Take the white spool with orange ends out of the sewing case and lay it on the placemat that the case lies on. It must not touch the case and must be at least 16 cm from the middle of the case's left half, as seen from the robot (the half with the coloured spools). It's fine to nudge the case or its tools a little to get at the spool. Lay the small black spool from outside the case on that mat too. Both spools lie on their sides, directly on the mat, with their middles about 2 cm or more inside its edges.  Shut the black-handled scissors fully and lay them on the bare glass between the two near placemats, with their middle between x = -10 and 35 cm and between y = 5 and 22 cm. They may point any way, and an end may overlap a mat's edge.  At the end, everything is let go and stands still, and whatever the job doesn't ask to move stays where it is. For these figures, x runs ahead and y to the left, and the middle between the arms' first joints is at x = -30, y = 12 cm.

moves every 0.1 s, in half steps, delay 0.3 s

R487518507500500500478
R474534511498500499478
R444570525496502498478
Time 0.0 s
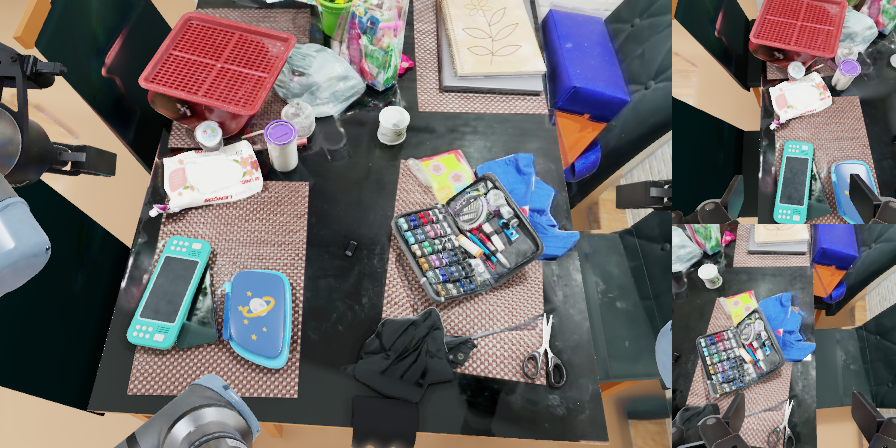C562 R601647339501589545600500498088 L420646350504589545600499493088

R421600535495504497490
R399630547490506497491
R385650553487506495500
R375662554483508493500
R369668556480508492500
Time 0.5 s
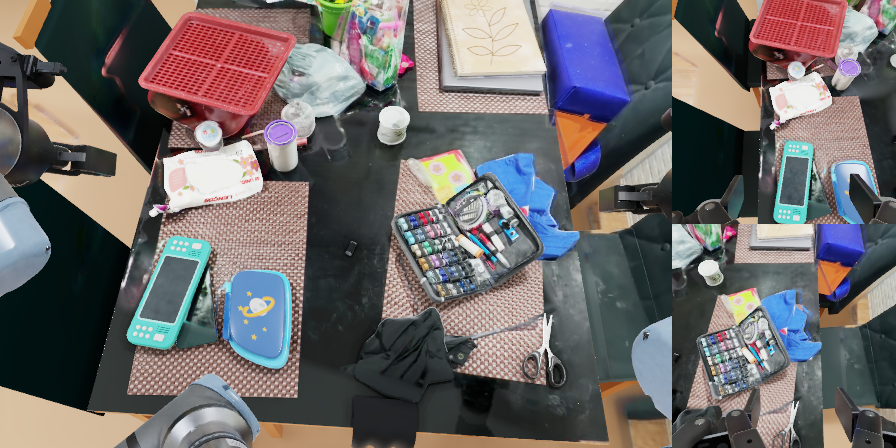C562 R594656342502590544600499497065 L420646350504589545600499493088

R368672555478510491500
R368674555478510491500
R373676553480510492500
R379680550481510493500
R403672540485508494500
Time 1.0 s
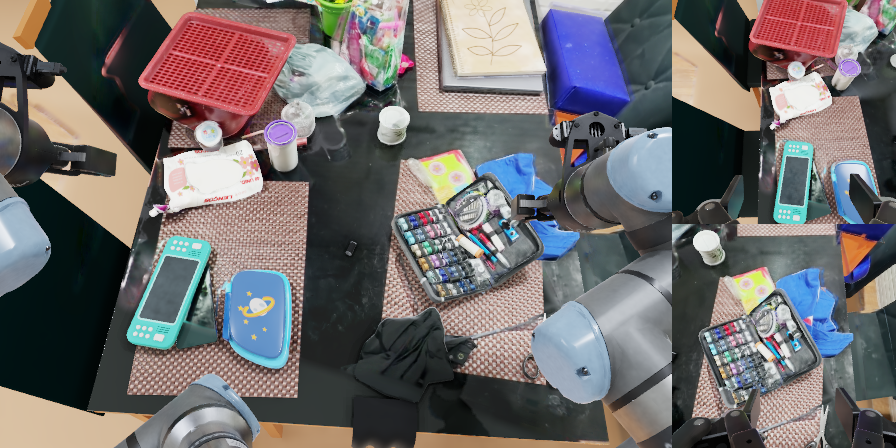C562 R575680351507594534600495493066 L420646350504589545600499493088

R425664531488506496500
R452638518490504497500
R472614510494502499500
R487578504
R493548501
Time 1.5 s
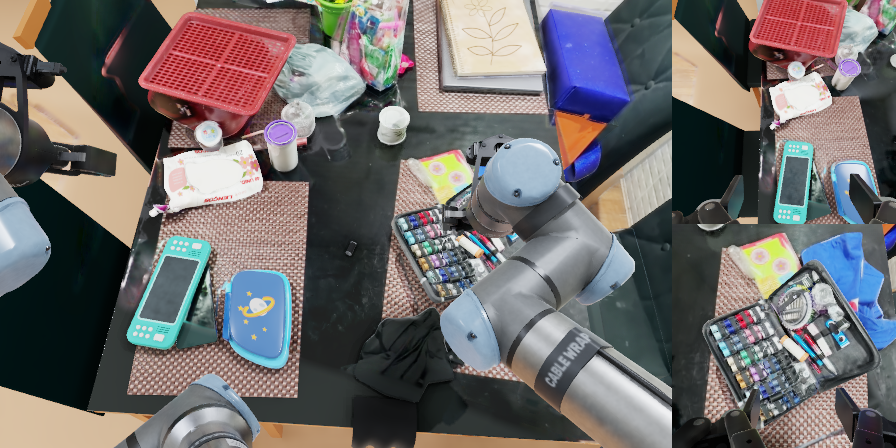C562 R560705357511596526599492489066 L420646350504589545600499493088

R497526501
R498514499
R498506499
R500504500
hold
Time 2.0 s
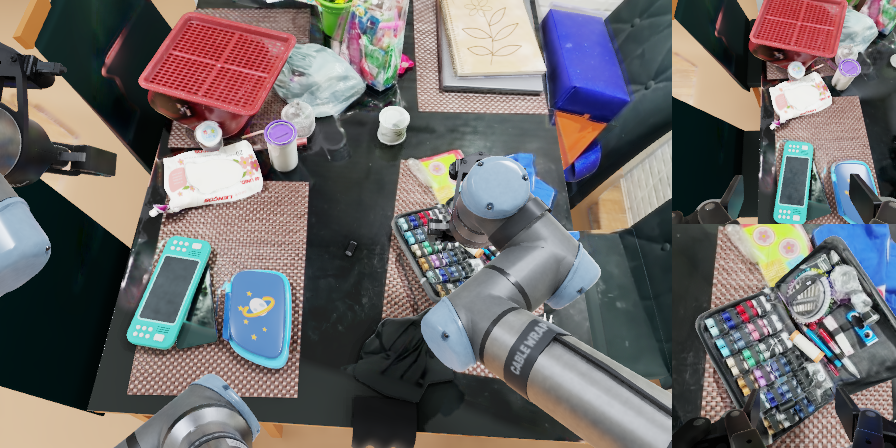C562 R558714358511596525599491489066 L420646350504589545600499493088

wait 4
R508510515503512495500
R518522530505524491500
R530538547511554483500
R537550562517582475500
R545566566523604469500
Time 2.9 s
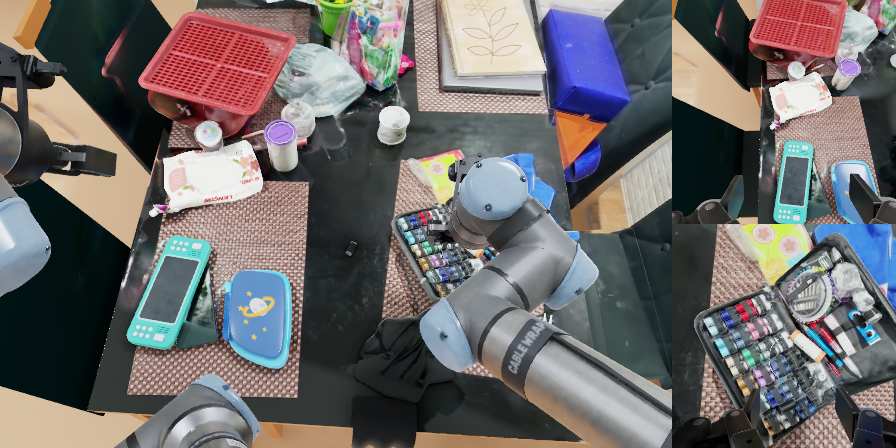C562 R559716358513596524599490487066 L420646350504589545600499493088

R549580566527618465500
R546592555525600470500
R541600546520578474500
R533590533513550484500
R525578522507528490500
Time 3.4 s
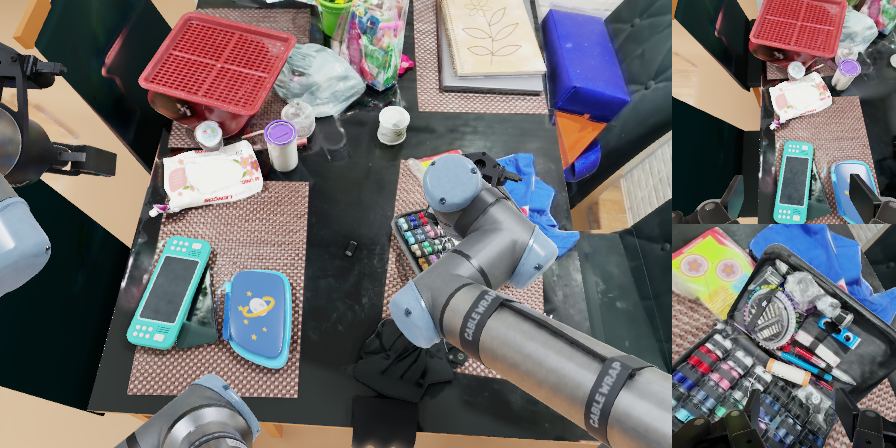C562 R565725367537590521579481443066 L420646350504589545600499493088

R519560515505514496500
R513548509504506497500
R511532506
R508522502
R504512502
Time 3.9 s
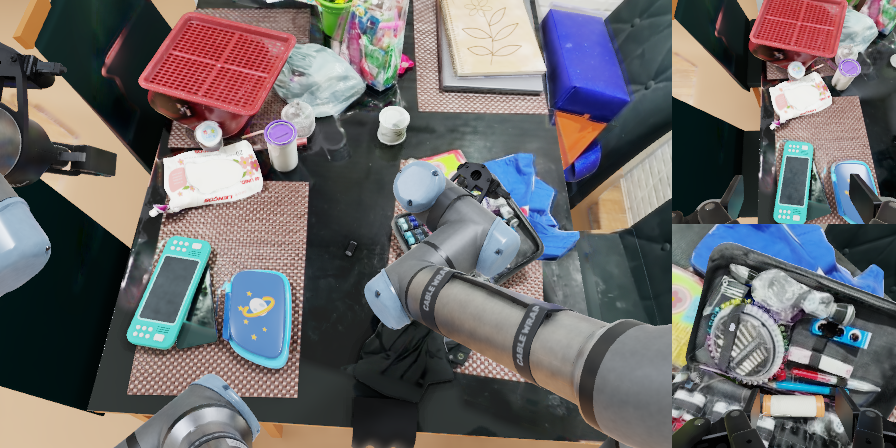C562 R569737371547586517564479426066 L420646350504589545600499493088

R502506501
hold
hold
hold
hold
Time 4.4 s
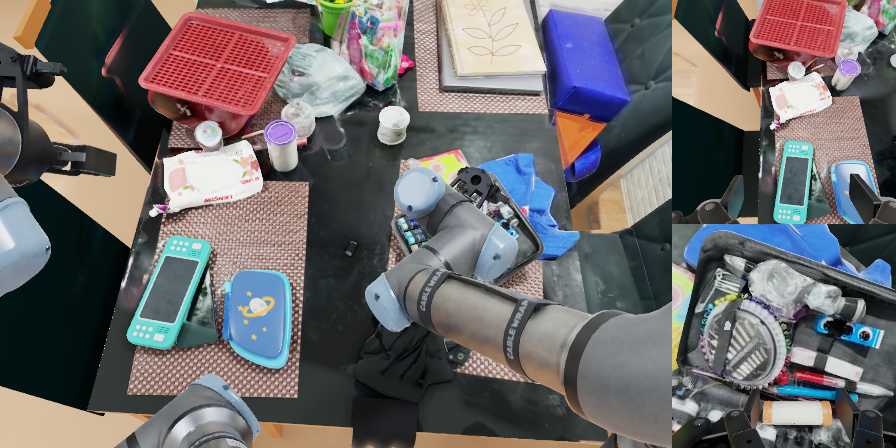C562 R570740372548586517564479426066 L420646350504589545600499493088

R500500500500500500460
R500498500500500500460
R500498500500500500460
hold
R498498499500500500460
R498498499499500502460
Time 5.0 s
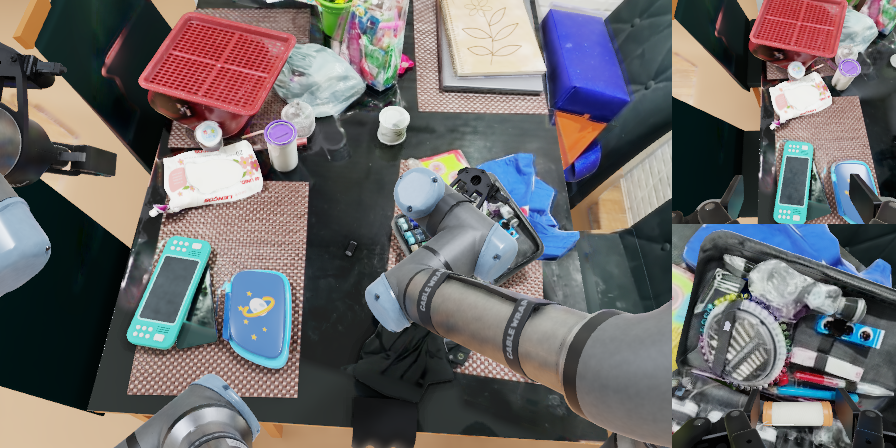C562 R570740372548586517564480426055 L420646350504589545600499493088

R496484498499500502460
R492472498
R486444493499498502490
R481420488499494502490
R487412473497486505490
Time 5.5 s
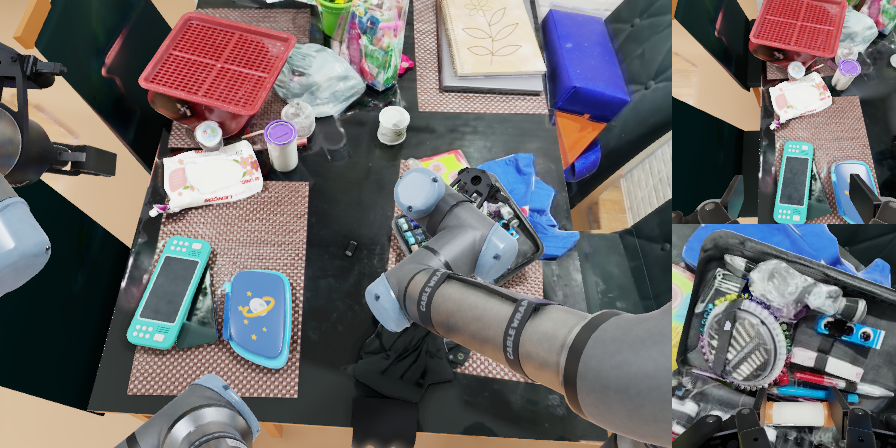C562 R570739371548586517564479426055 L420646350504589545600499493088

R494412459498478508490
R503430454497474510490
R512450452497474510490
R510470464496480507490
R508482477498486504490
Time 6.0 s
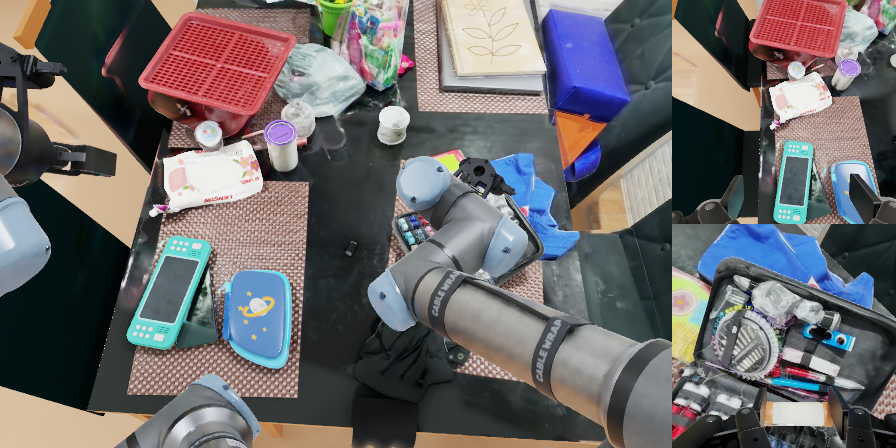C562 R569728368544588519569480430055 L420646350504589545600499493088

R502492488499492502490
R501496494
hold
hold
hold
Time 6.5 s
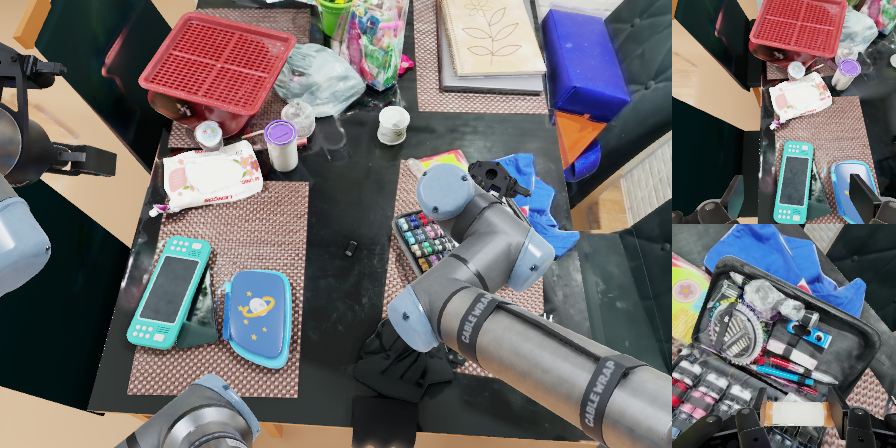C562 R570724363541589521575481436055 L420646350504589545600499493088

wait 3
R508496484498490504490
R515492467496478507490
R533492436493452519490
R548494408489428526490
R563504384486410531490
R574514367486400536490
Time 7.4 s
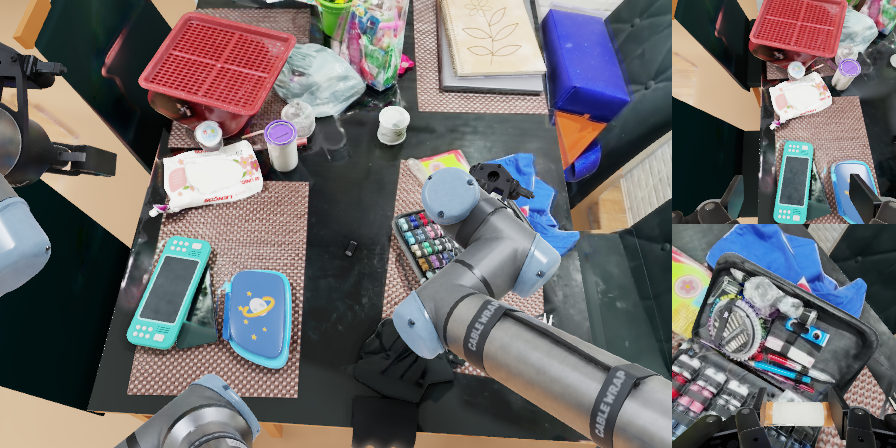C562 R571723361537590523579482442055 L420646350504589545600499493088

R569538380488410532490
R562562397491424527490
R545582435494446520490
R531596467496464512490
R517588489498478508490
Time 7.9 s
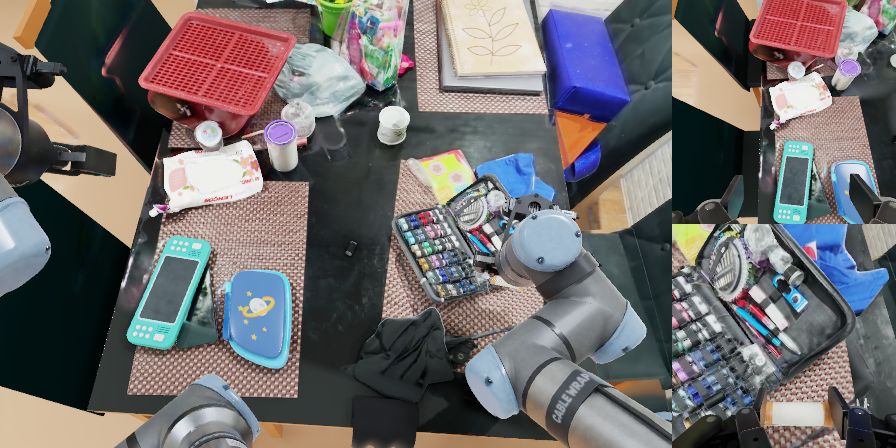C562 R581726344510596526598494483055 L420646350504589545600499493088

R511580501498488504490
R506564505
R503550506
R503534504
R503522504
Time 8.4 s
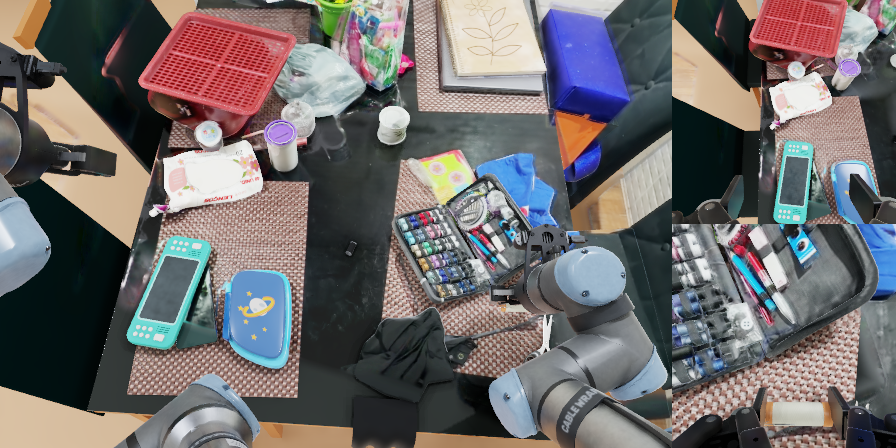C562 R584738340501597526600500499055 L420646350504589545600499493088

R502514501
R502508501
R502504501
R501504498
R501502498
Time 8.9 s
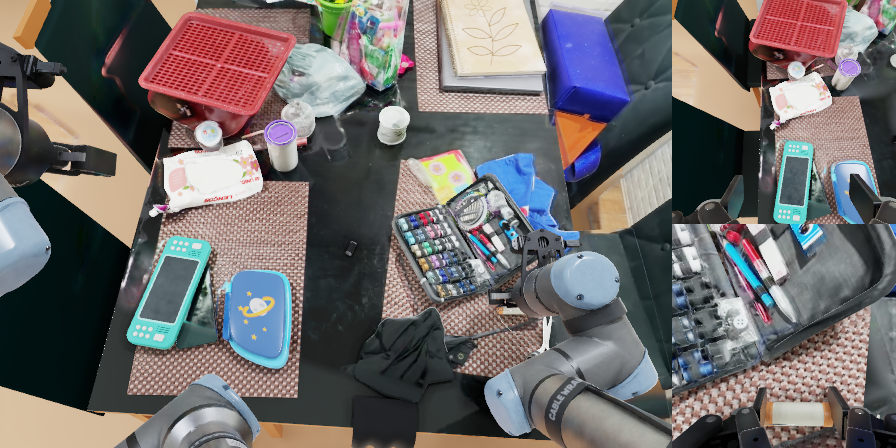C562 R584742341500597526600500500055 L420646350504589545600499493088

hold
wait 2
R500500500500500500514
R500498500500500500512
R500498500500500500512
R500498500500500500512
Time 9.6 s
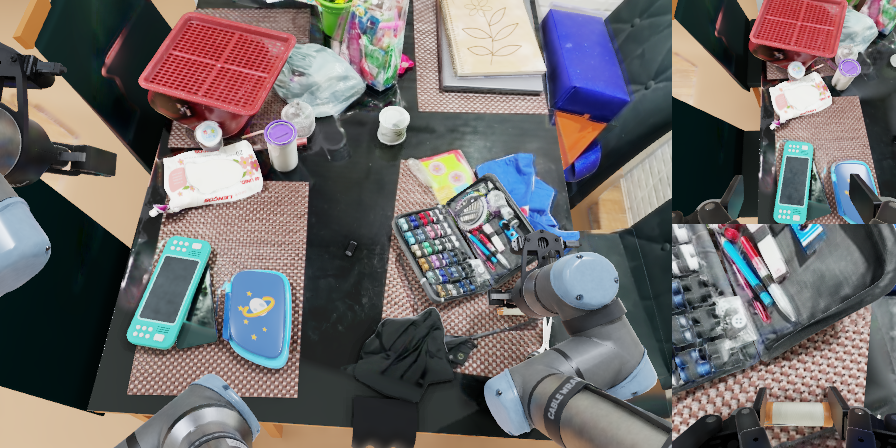C562 R584743341501597526600500500055 L420646350504589545600499493088

R499482497500500500510
R499466493
R494432486500496500500
R490402481500492500500
R463390490498484499500
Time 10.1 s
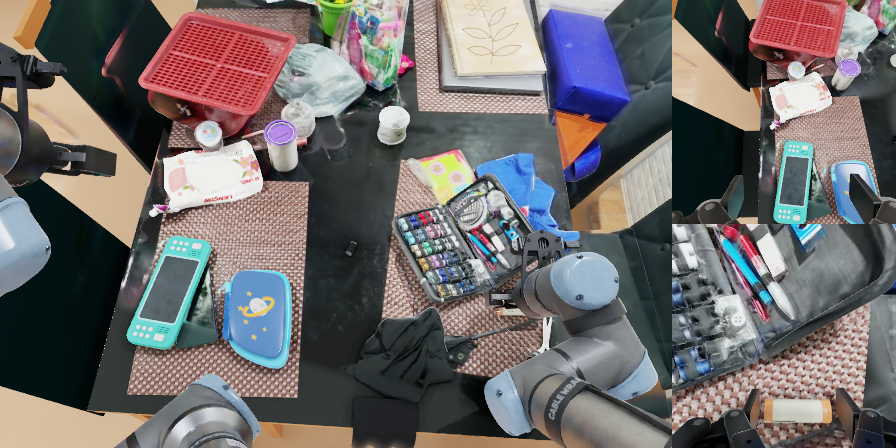C562 R585742340501597525600499499066 L420646350504589545600499493088

R436388501496476498500
R395408524493460496500
R362430545490448493500
R336452564487430491500
R320470573483416489500
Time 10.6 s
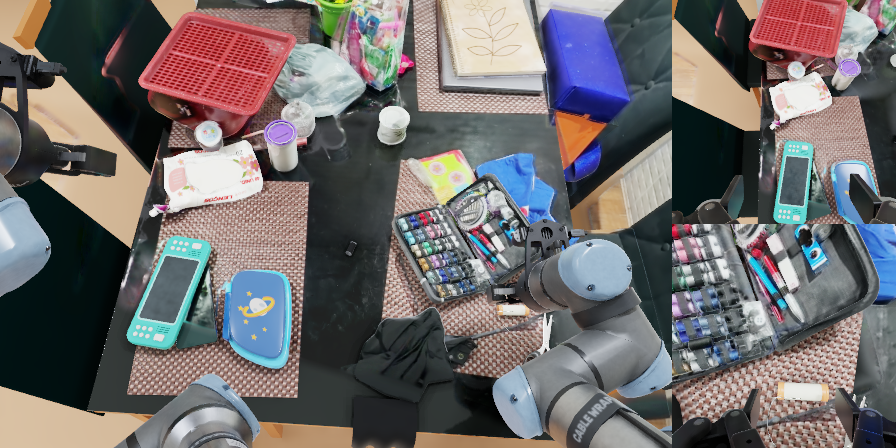C562 R580728339499597524600499507066 L420646350504589545600499493088

R312482580480402487500
R307488585478394486500
R305492585478392486500
R304494587480394487500
R306496586481406488500
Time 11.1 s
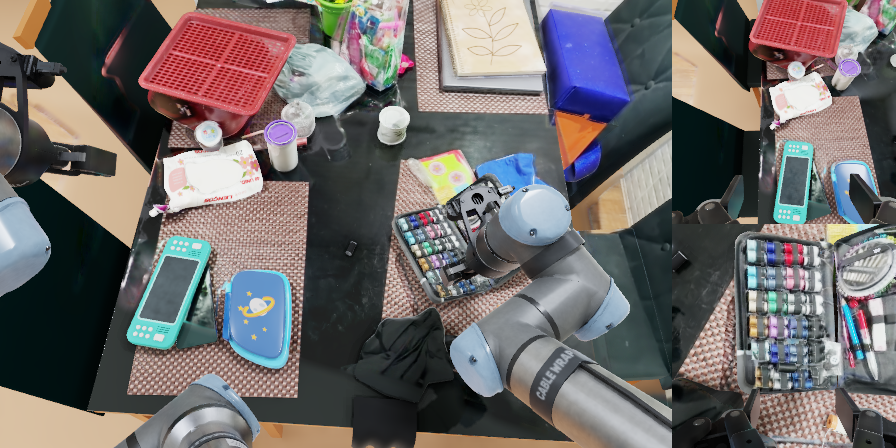C562 R555722349497599515589496546066 L420646350504589545600499493088

R310496584483416489500
R327496577487434491500
R342498569489448494500
R372498555493464496500
R398500544495474497500
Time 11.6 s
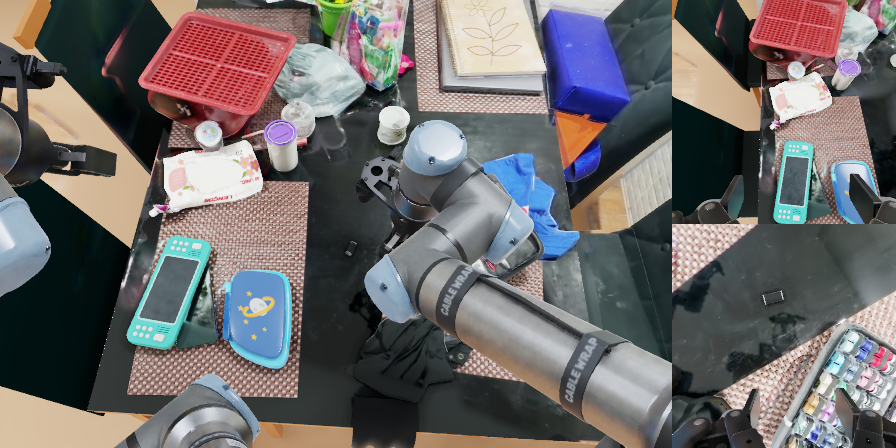C562 R526720362499600504556498583066 L420646350504589545600499493088

R432500530496484498500
R457502518498490499500
R477502510498494499500
R488502505
R494502503
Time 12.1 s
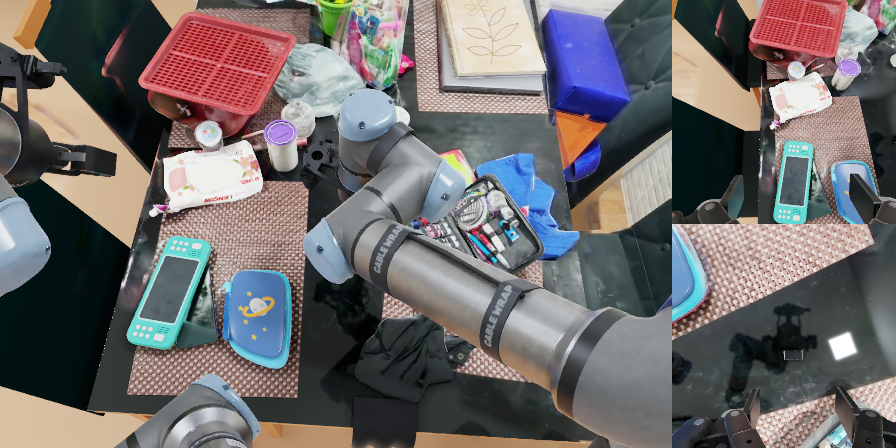C562 R510720369500600500542500591066 L420646350504589545600499493088

R495502502
hold
hold
hold
hold
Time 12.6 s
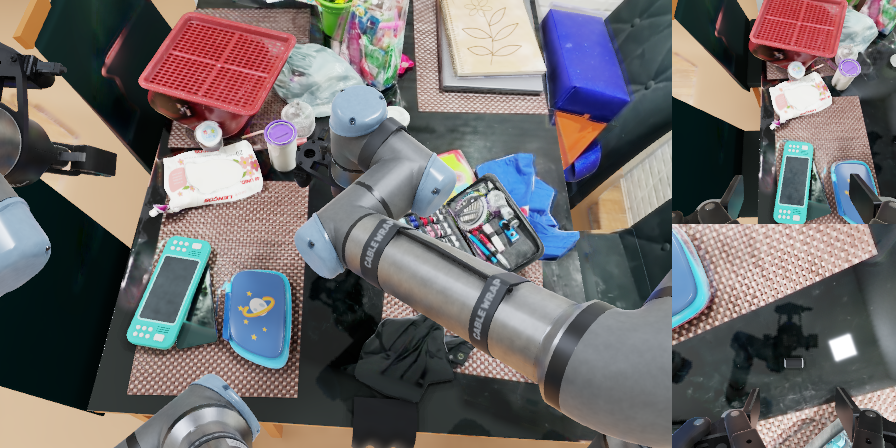C562 R509720370500600500541500591066 L420646350504589545600499493088

hold
hold
R502518501500500500472
R504536502500500500472
R504574500500500500472
R506606501
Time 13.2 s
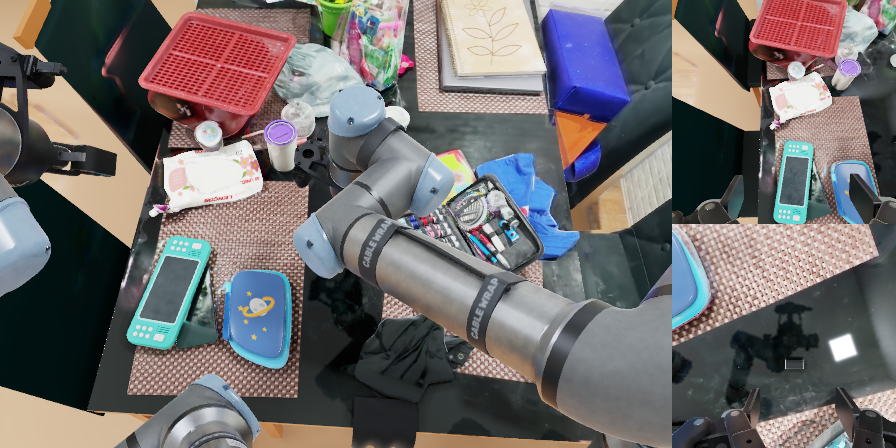C562 R508720370500600500540500591066 L420646350504589545600499493088

R506618501500502500485
R506620501
R505600498
R505580498
R504562497
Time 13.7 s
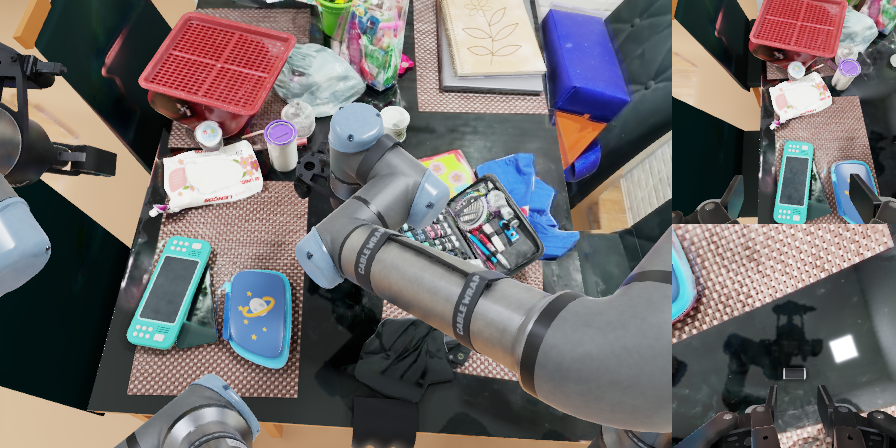C562 R509733370500600500540500591037 L420646350504589545600499493088

R503550499
R503534499
R503522499
R503514499
R503508499
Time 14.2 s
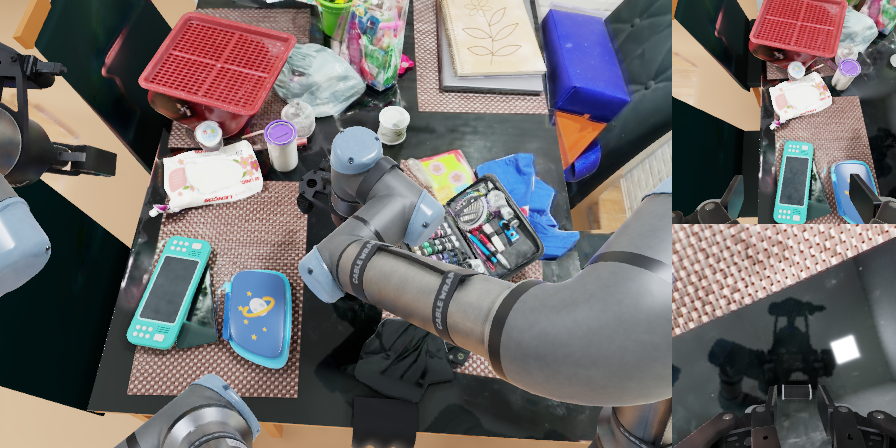C562 R509743370500600500541500591037 L420646350504589545600499493088

R503504499
hold
hold
hold
hold
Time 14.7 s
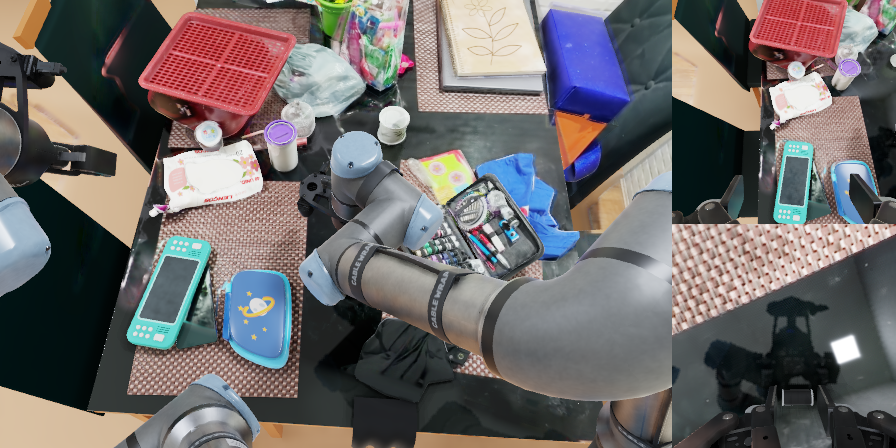C562 R509745370500600500541500591037 L420646350504589545600499493088

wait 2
R500498500500500500462
R500498500500500500463
R500498500500500500463
hold
R499498502502500501475
R499498502502500501475
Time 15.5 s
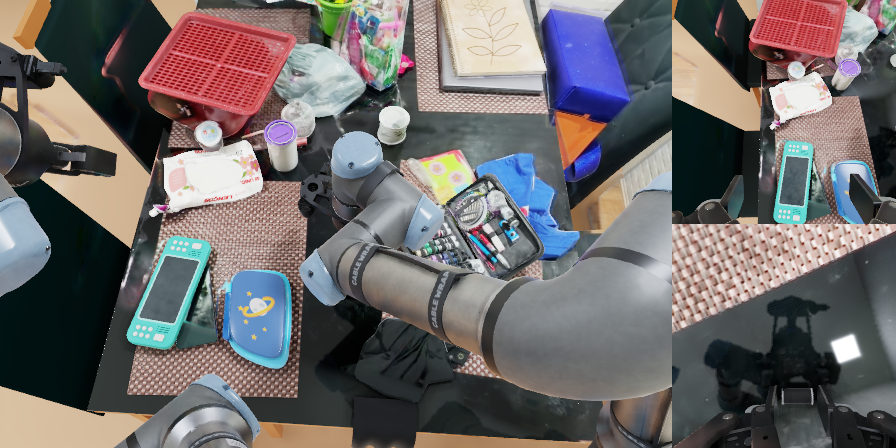C562 R509745370500600500541500591025 L420646350504589545600499493088

R499484502502500501475
R500472500
R500442500500496500490
R501418498500494500490
R502400496500488500490
R505394494500482500490
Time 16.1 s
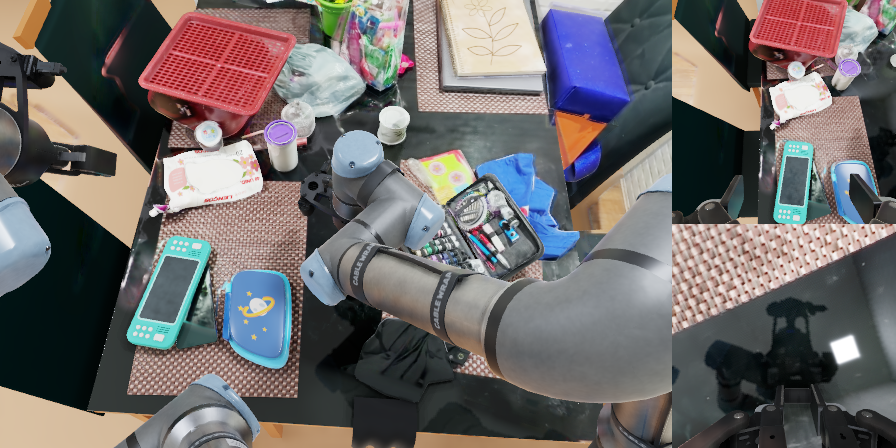C562 R510743370500600500541500591025 L420646350504589545600499493088

R509408491500480500490
R510424489500480500490
R508448493500486500490
R505468496500490500490
R502482496
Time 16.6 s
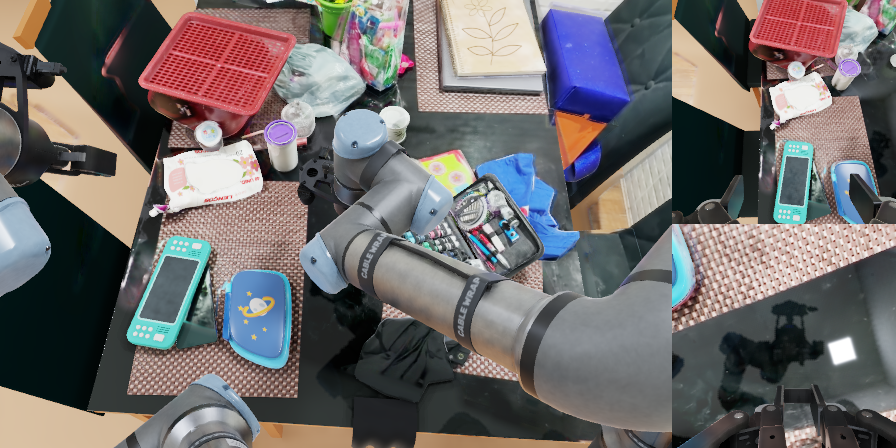C562 R510729369500600500534500594025 L420646350504589545600499493088

R500490500
R500496500
hold
hold
hold
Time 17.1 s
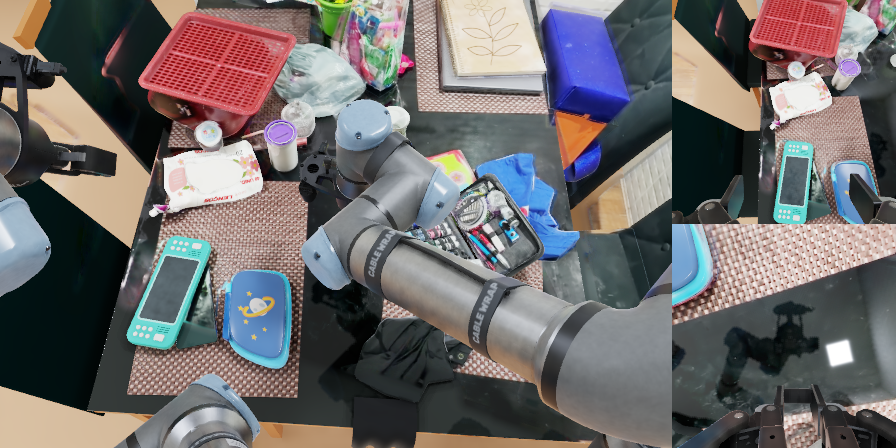C562 R511725368500600500531500595025 L420646350504589545600499493088

hold
R509484491500492500490
R521468482500482500490
R552458453500458500490
R582454425500434500490
R608478401500418500490
R624502387498406499490
R615550395498414499490
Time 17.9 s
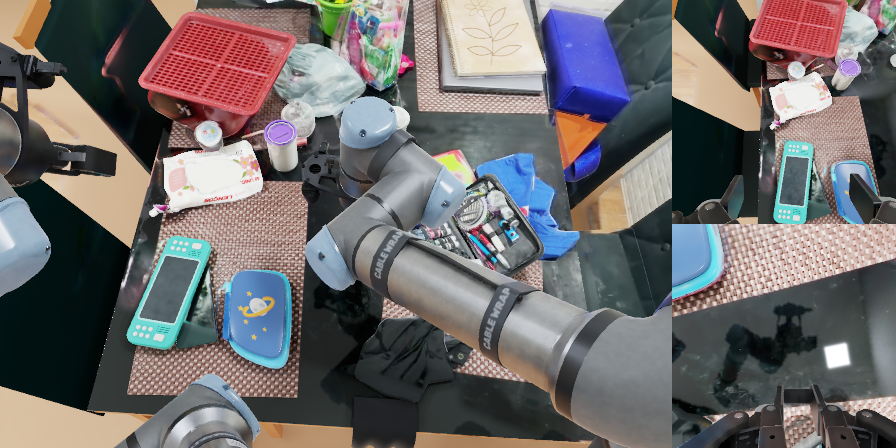C562 R514721365500600500520500598025 L420646350504589545600499493088

R600590408500424500490
R570614435500444500490
R547628457500460500490
R527614474500476500490
R517600484499486497490
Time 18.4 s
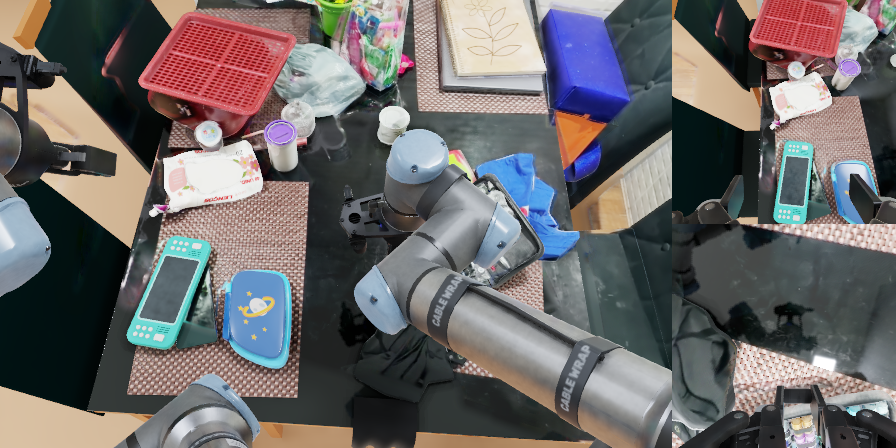C562 R530726351500600500477500597025 L420646350504589545600499493088

R509578491499494497490
R507562495
R505542496
R502528496
R502518496
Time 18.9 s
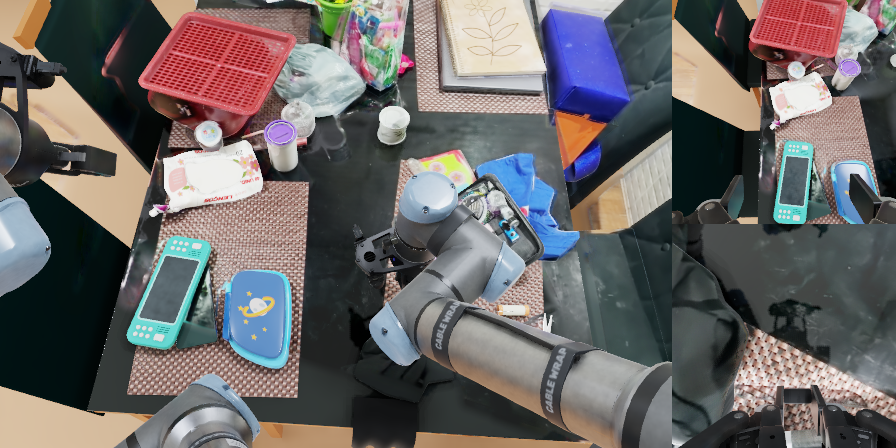C562 R533740348500600500467500594025 L420646350504589545600499493088

R502510496
R502508496
R502506496
R502506496
R501504498
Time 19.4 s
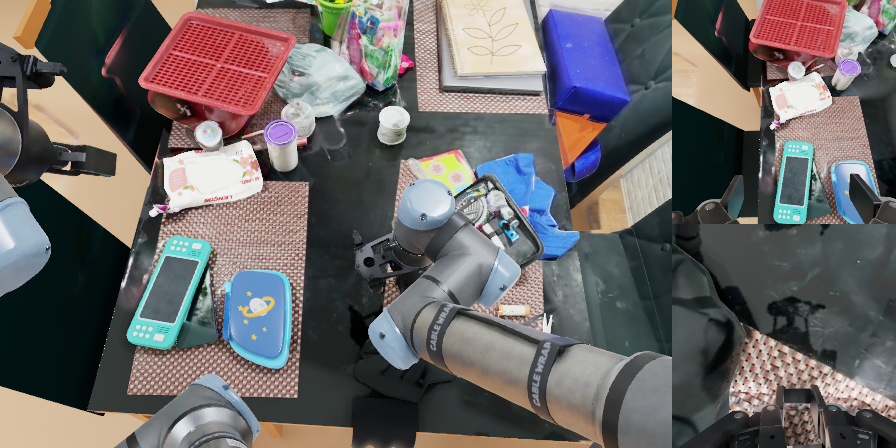C562 R534743348500600500467500594025 L420646350504589545600499493088

hold
hold
hold
hold
hold
